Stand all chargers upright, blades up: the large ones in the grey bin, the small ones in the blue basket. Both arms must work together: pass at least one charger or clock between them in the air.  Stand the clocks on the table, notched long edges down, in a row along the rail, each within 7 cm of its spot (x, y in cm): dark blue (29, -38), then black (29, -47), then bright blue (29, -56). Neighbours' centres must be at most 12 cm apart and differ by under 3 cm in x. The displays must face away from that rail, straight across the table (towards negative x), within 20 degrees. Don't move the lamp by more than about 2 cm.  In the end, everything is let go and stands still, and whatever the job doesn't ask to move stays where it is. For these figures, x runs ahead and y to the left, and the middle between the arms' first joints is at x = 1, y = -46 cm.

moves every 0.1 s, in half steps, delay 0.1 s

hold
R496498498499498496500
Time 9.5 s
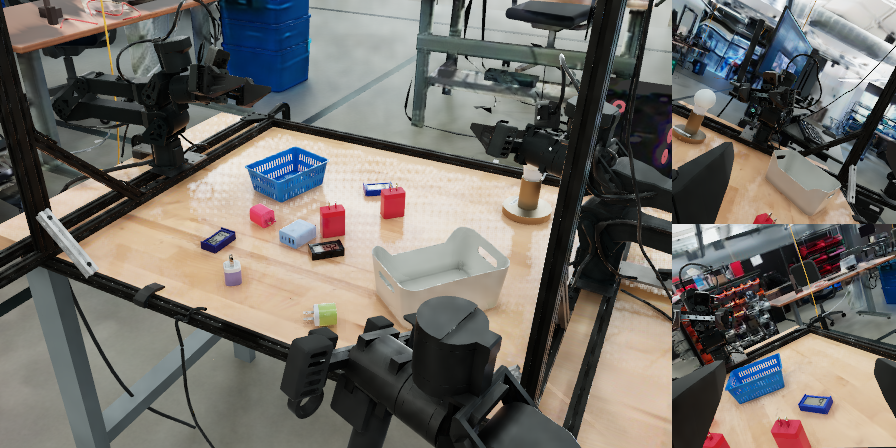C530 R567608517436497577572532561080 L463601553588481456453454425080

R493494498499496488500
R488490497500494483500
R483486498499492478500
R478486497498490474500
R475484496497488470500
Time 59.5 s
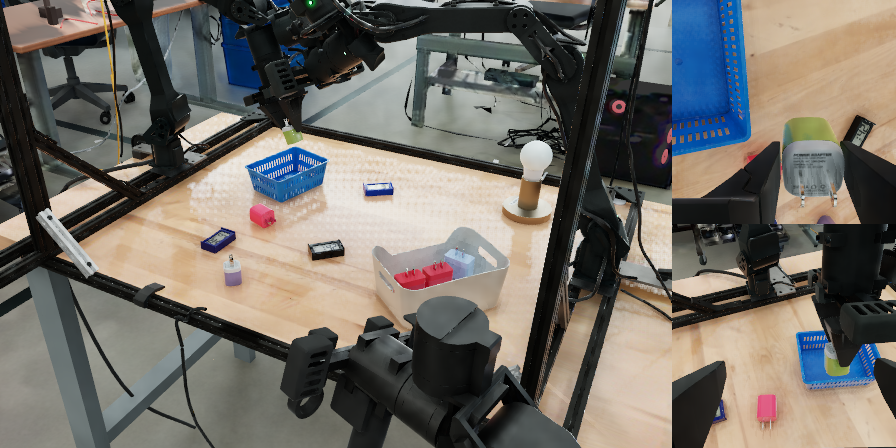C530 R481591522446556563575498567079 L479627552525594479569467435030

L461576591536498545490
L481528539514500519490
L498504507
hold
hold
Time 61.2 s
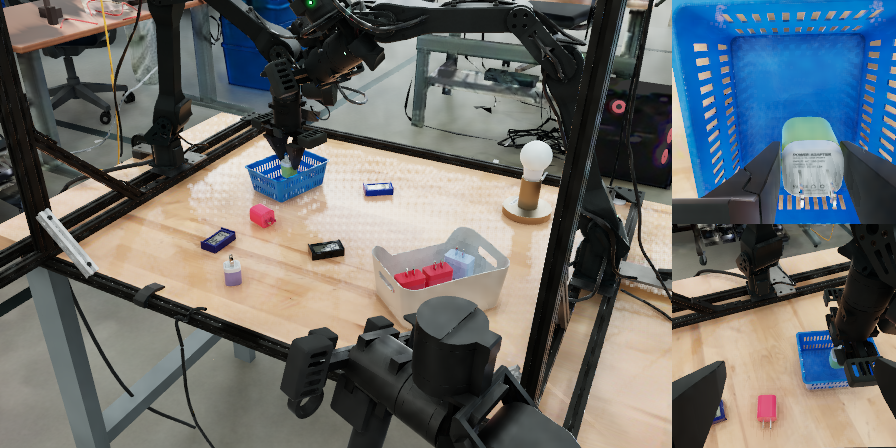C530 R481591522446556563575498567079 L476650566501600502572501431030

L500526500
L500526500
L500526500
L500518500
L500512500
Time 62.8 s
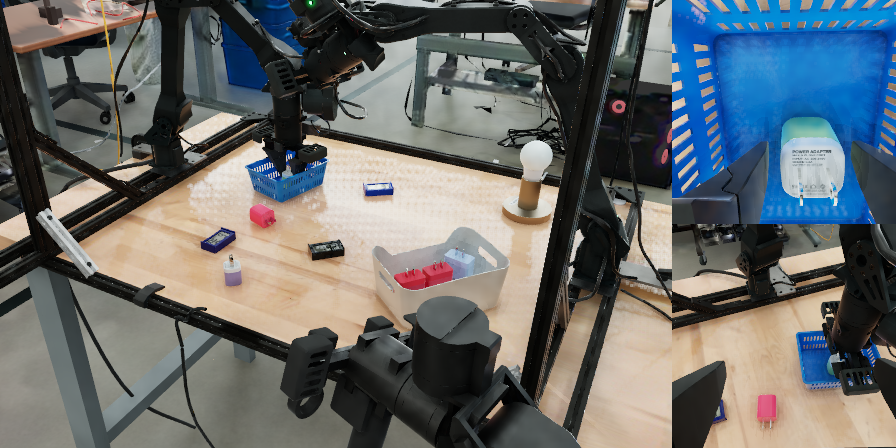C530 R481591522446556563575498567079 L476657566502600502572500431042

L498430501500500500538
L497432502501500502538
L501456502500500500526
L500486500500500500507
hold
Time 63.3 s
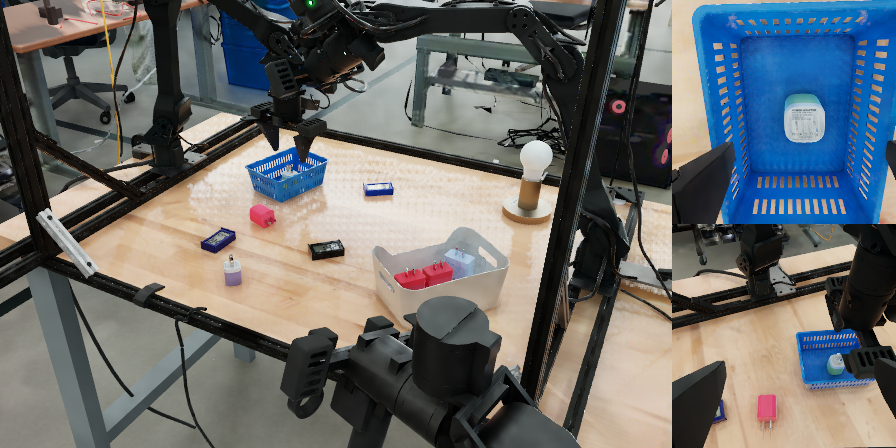C530 R481591522446556563575498567079 L476643566501600502572501431080

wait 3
R502512509499504498500
R517552532497512492500
R538602561495522486500
R565646584493532480500
R590668590493538478500
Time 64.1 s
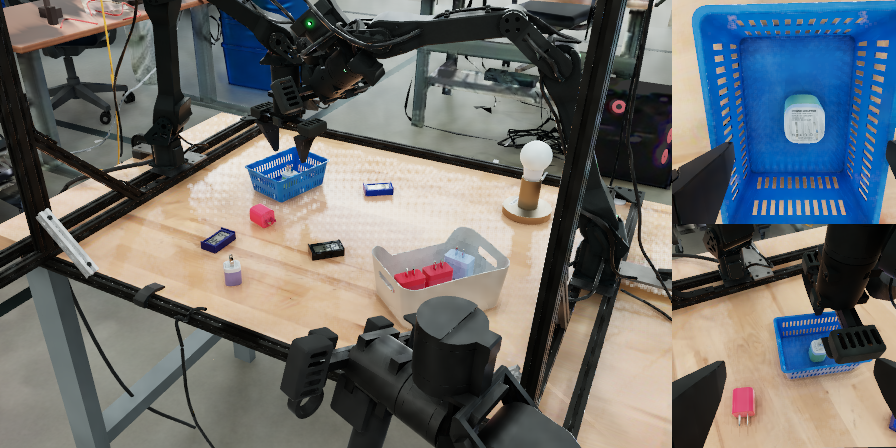C530 R487604530456561566581494559079 L476643566501600502572501431080

R613674585492540476500
R629666573492540476500
R629642553492536479500
R609606533495528484500
R569564516497518490500
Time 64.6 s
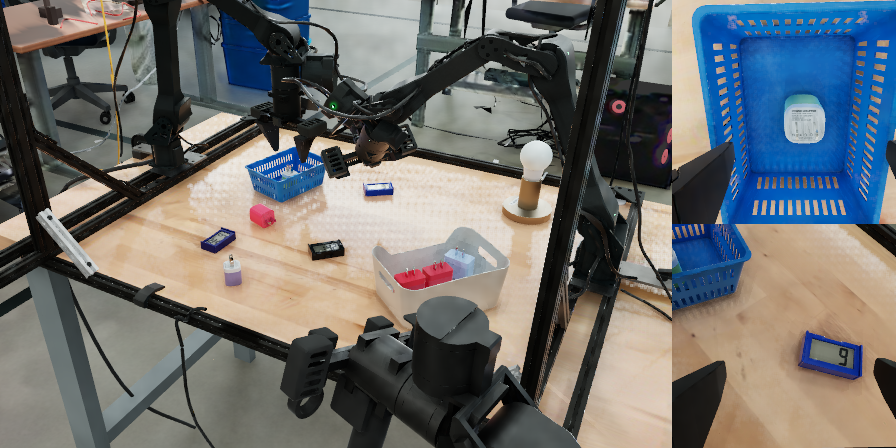C530 R517642547492570571593480531079 L476643566501600502572501431080

R529526506499508496500
R506504501
hold
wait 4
R501512524497506512500
R504530572492522536500
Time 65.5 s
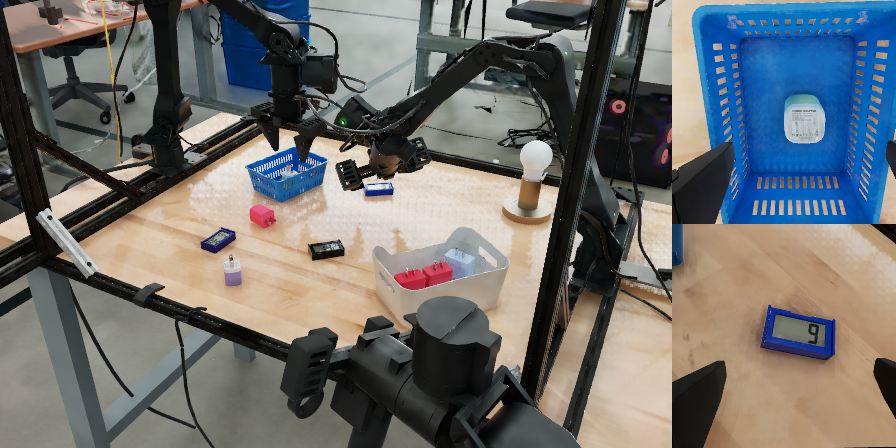C530 R523648549497571571594479525079 L476643566501600502572501431080

R508534588491526542500
R507520552495516524500
R500504510499502506500
hold
hold
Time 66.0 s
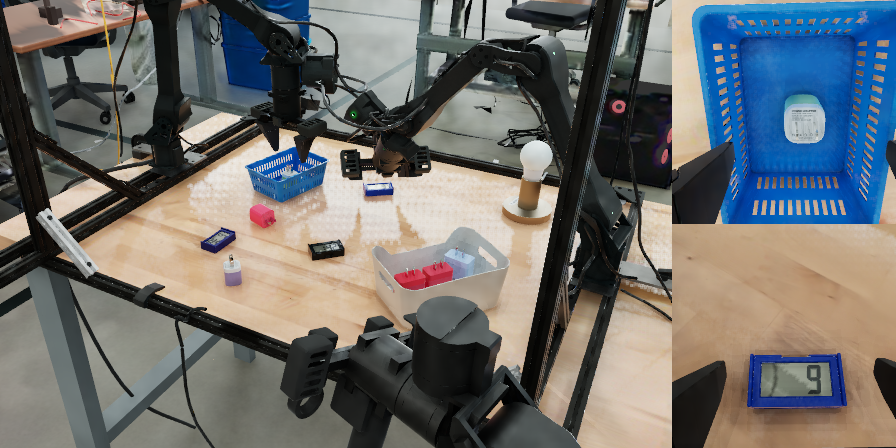C530 R524653561492573568599499513079 L476643566501600502572501431080

hold
hold
R498508501
R498518501500502500500
R498522504
R498522504
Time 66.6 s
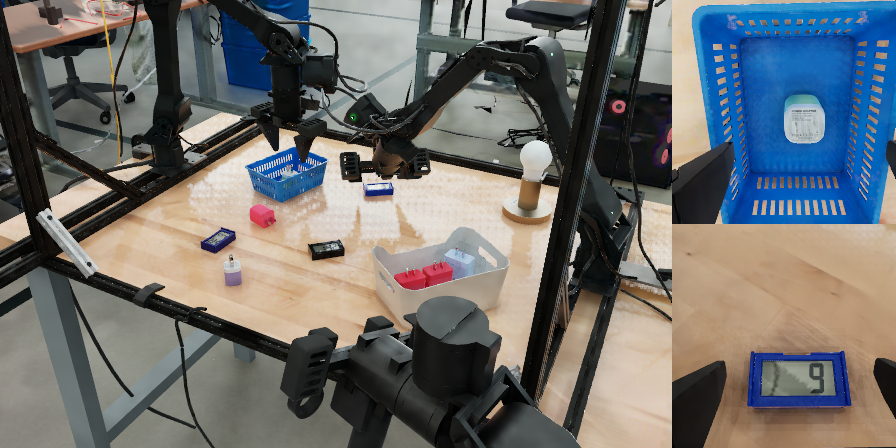C530 R524655561492573568599499513079 L476643566501600502572501431080

R498520504
R499520506
R499518506
R501514504
R500506503500500500468
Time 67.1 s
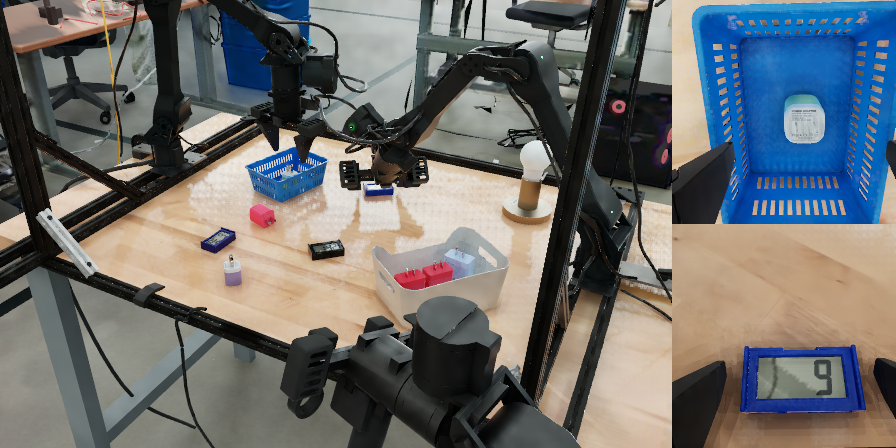C530 R524659562492573568599499512079 L476643566501600502572501431080

R503504500500500500468
R500502500500500500479
R500502500500500500488
R500500500499500498488
R500500500500500500488
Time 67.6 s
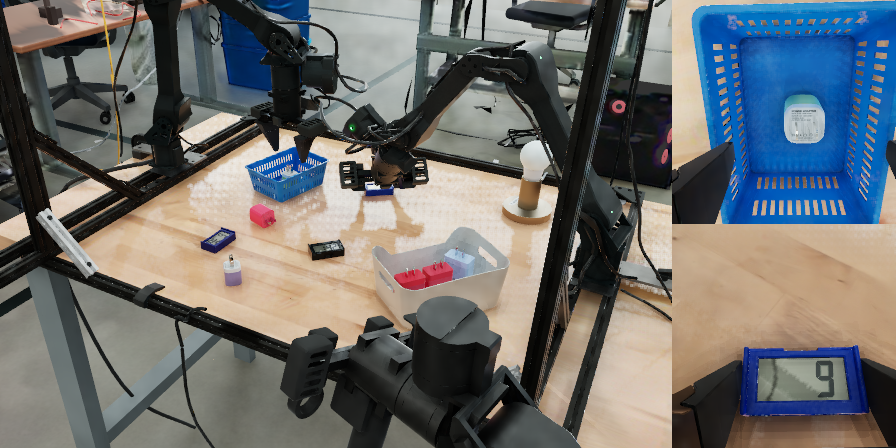C530 R524660562492572568599499512061 L476643566501600502572501431080

R502458499
R503414498
R504422505503490490490
R507458512506480478490
R509482516507474472490
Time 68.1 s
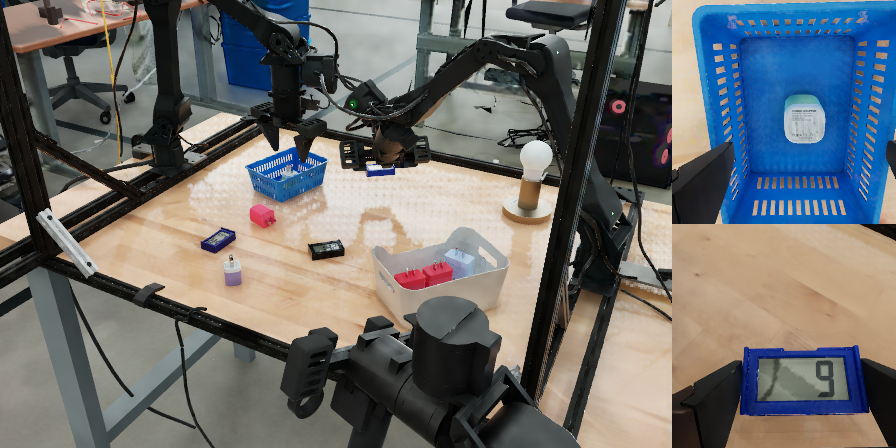C530 R524648563492572569599495516061 L476644566501600502572501431080

R509480516507474472490
R509480516507474472490
R509480516507474472490
R509480516507474472490
R509478516508474474490
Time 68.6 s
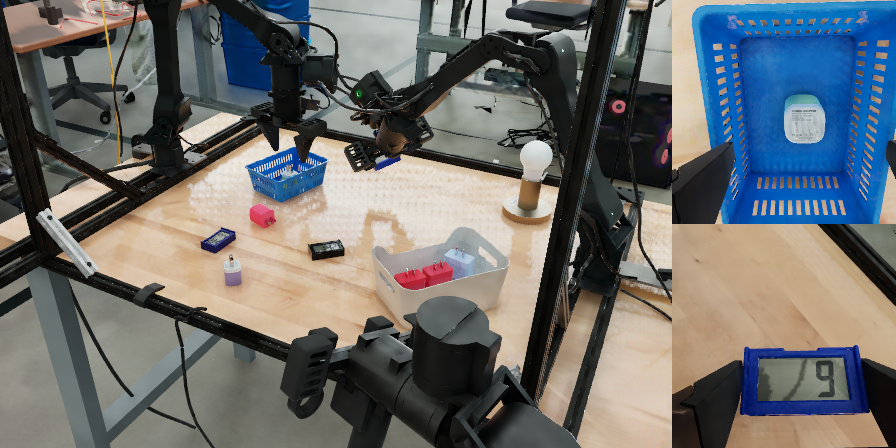C530 R526644567493571570588471538061 L476644566501600502572501431080

R509480516508474471490
R511480514508474471490
R506488508505484484490
R501494502501496494490
hold
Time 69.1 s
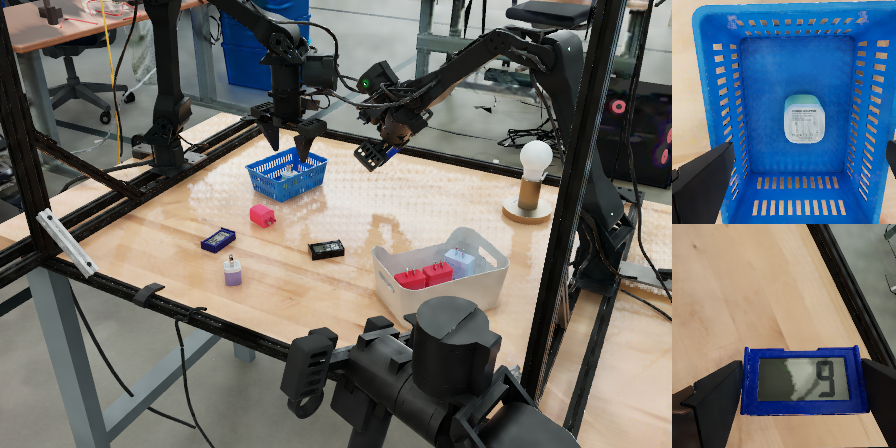C530 R528640570492568573572453552061 L476643566501600502572501431080

hold
hold
hold
R501498502502498499490
R504500502501496494490
R508504501502494489490
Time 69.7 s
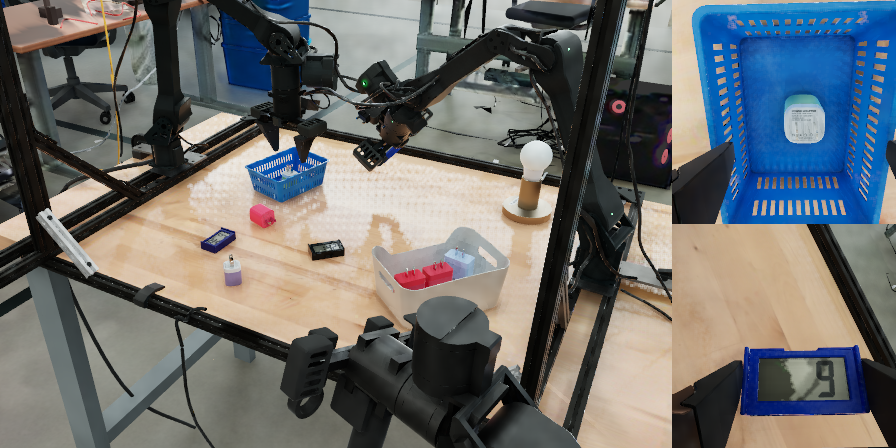C530 R528640570492569572572453552061 L476643566501600502572501431080

R514506502502492483490
R518508504500488477490
R521508504500484473490
R524510505499482468490
R526512505500480463490
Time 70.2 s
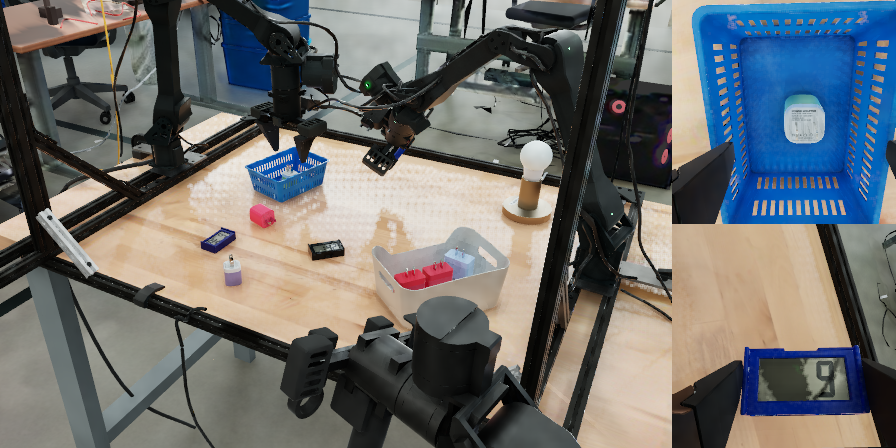C530 R532641570497569572557442558061 L476643566501600502572501431080

R531514505500478460490
R534514505498476457490
R535514507497476455490
R538514507495474454490
R536514505494472452490
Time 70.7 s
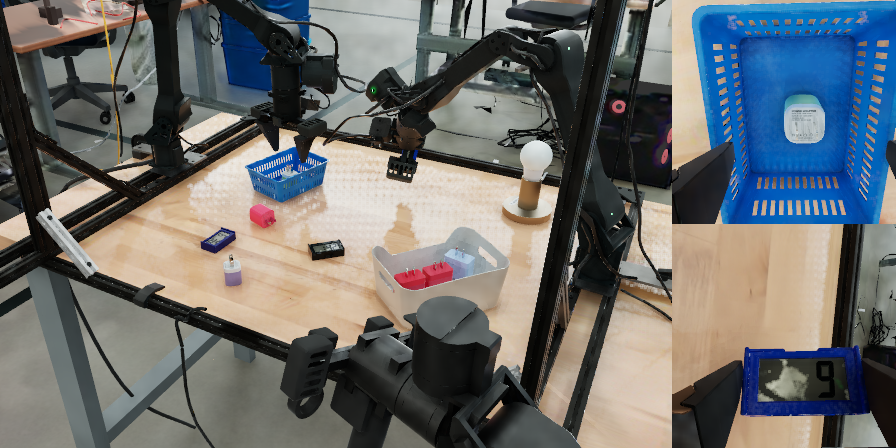C530 R541645572507570571516429569061 L476643566501600502572501431080

R538514504493470450490
R540514503492470449490
R540516503489470448490
R538514501487470450490
R538514501487468452490
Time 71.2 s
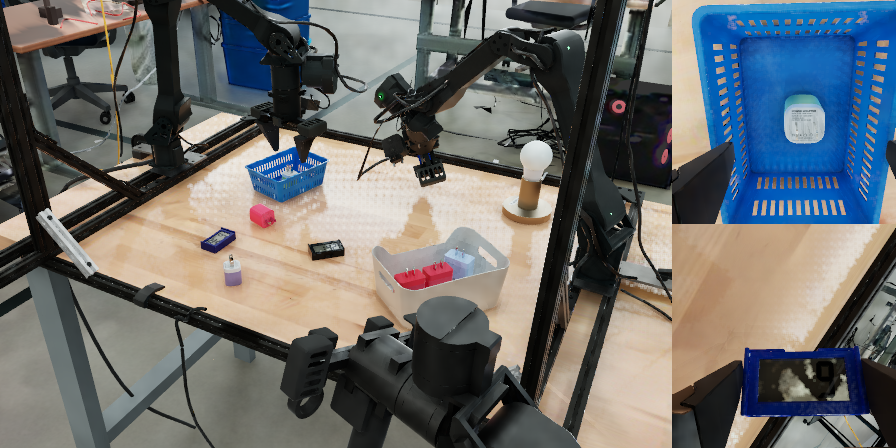C530 R549648573517571568472437572061 L476643566501600502572501431080

R537514500485470454490
R536512501487470455490
R534510499485472456490
R533510498485474459490
R530508500486474461490
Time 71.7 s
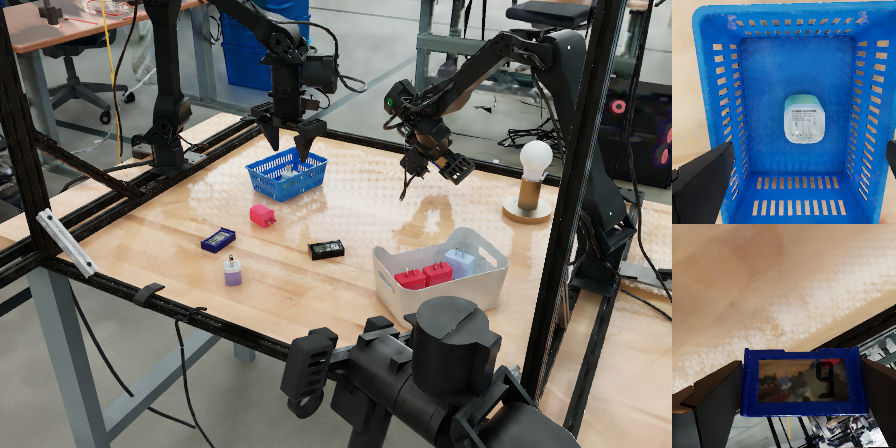C530 R558650572526571565433465566061 L476643566501600502572501431080

R527508500487476465490
R526508498486478468490
R522506499488482474490
R519506498489486478490
R515506496491488482490
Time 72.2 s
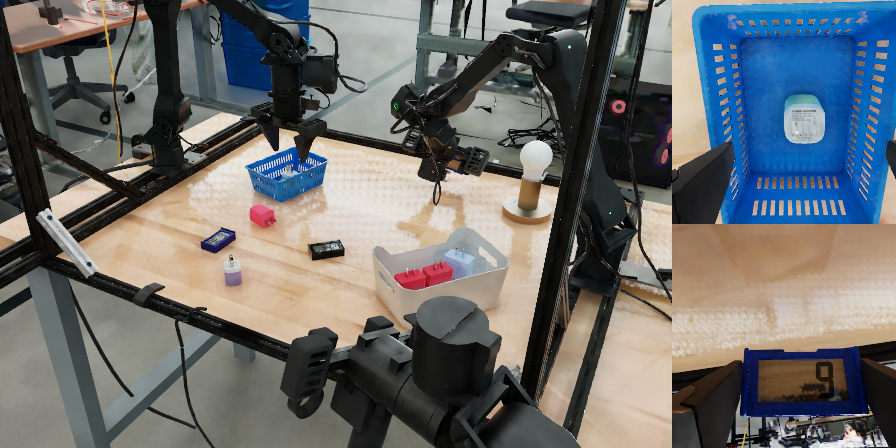C530 R565652572533571562415494553061 L476643566501600502572501431080

R510504497493490488490
R507504500496494491490
hold
hold
hold
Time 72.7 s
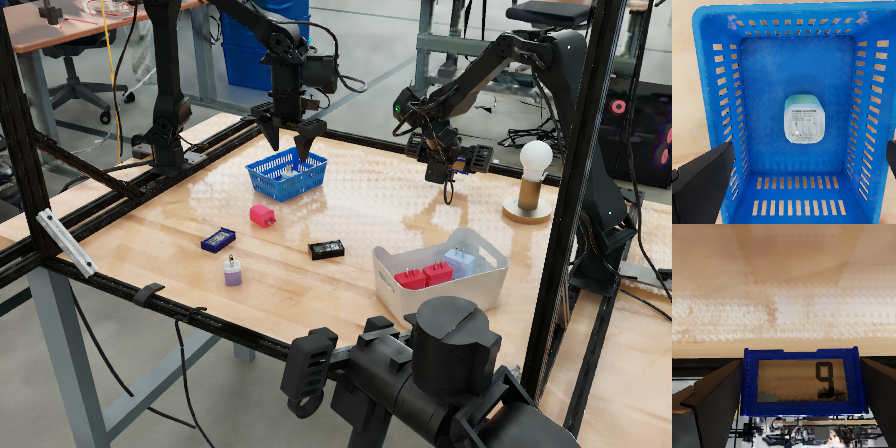C530 R566653572535570562413501549061 L476643566501600502572501431080

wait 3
R499508498
R497516500
R499524498
R499524498
R499522498
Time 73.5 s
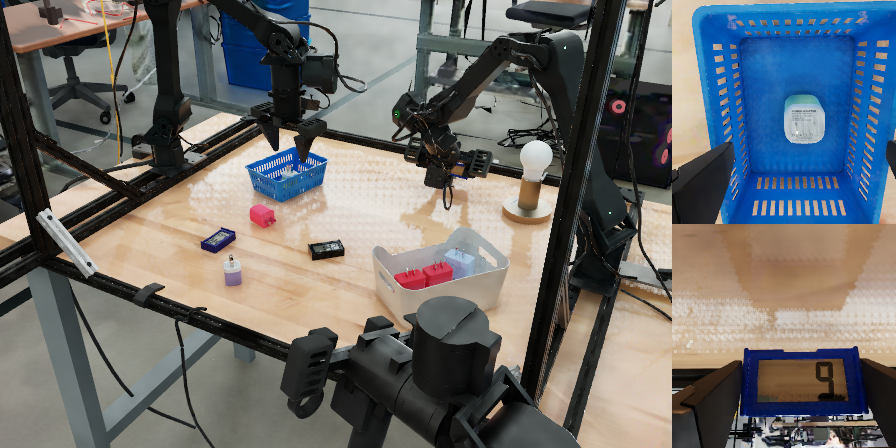C530 R566656572535570562413501549061 L476643566501600502572501431080

R500522500
R503518500
R503512500
R500506500
R502506499
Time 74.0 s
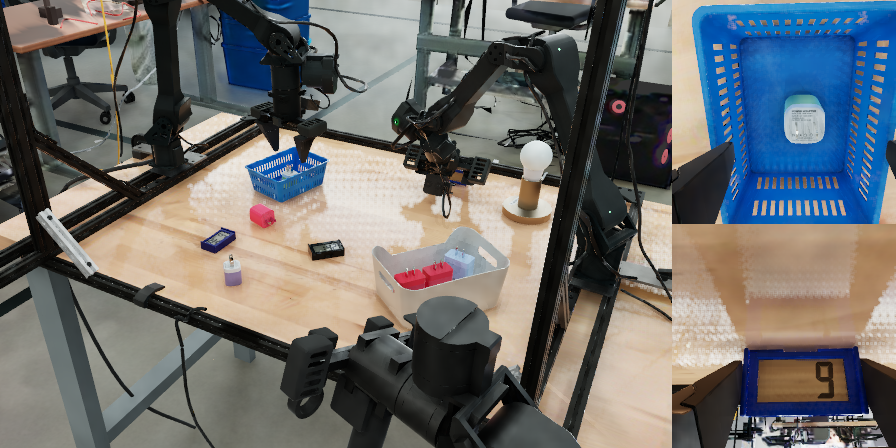C530 R566659572535570562413501549061 L476643566501600502572501431080

R502504499500500500515
R502504499500500500515
R500504497498500501511
hold
hold
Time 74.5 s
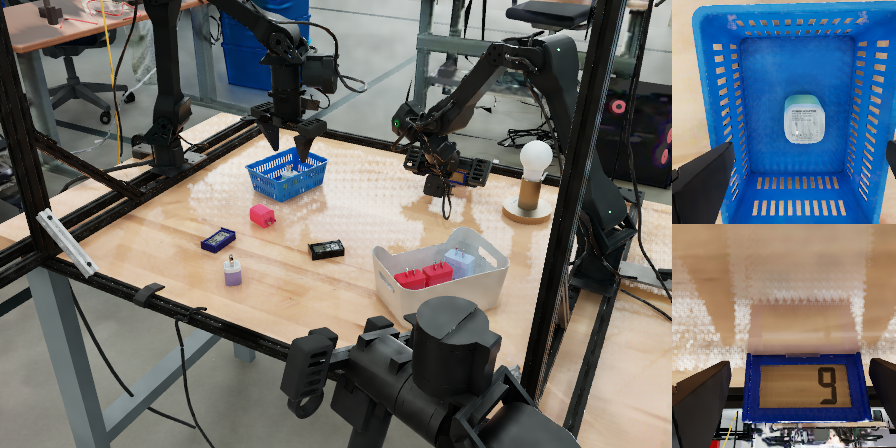C530 R566660572535570562413501549074 L476643566501600502572501431080

hold
hold
R502458499500500500506
R502418499500500500506
R501436502
R502480499
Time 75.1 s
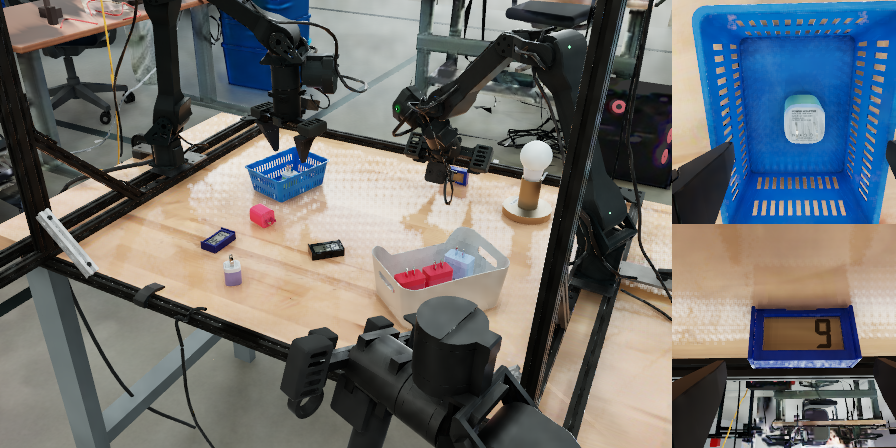C530 R566651572535570562413501549079 L476643566501600502572501431080

hold
hold
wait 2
L502498493
L510496470500506500500
L522490436500514500500
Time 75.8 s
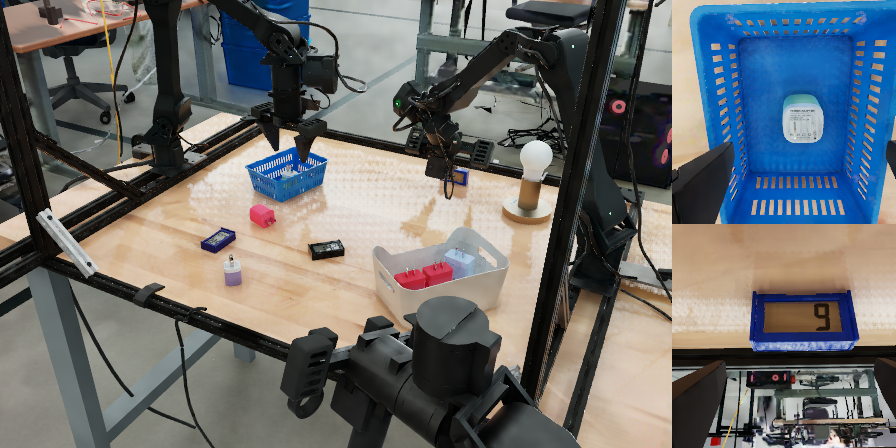C530 R566650572535570562413501549079 L476643565501600502572501430080

L528488404498522501500
L526488374498526501500
L515490349498530501500
L498494327498532501500
L475498316498534501500
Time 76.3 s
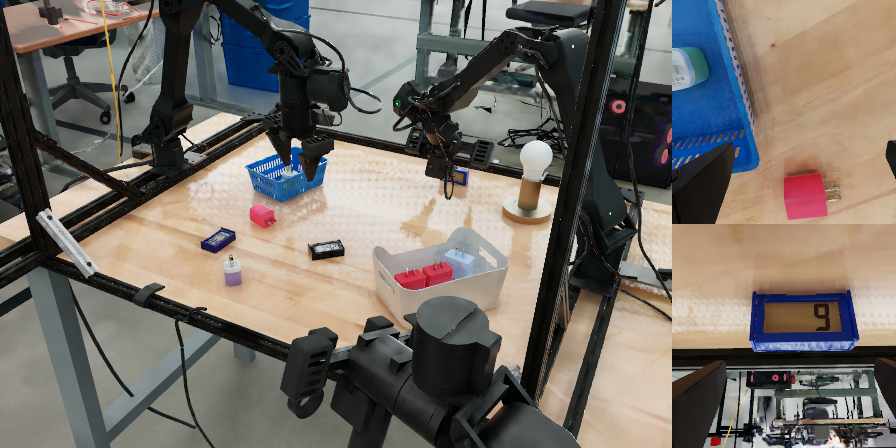C530 R566650572535570562413501549079 L481641536501600502556501417080

L453502313498534501500
L432508321498534501500
L417512338498532501500
L408514359500528503500
L411514387500524503500
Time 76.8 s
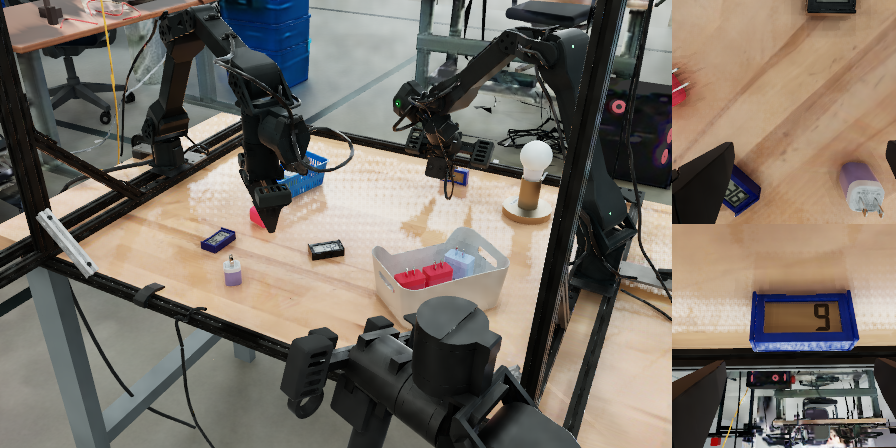C530 R566650572535570562413501549079 L467643493501600501529501404080

L429512421501518502500
L454508455500510500500
L481502482
L498500497
hold
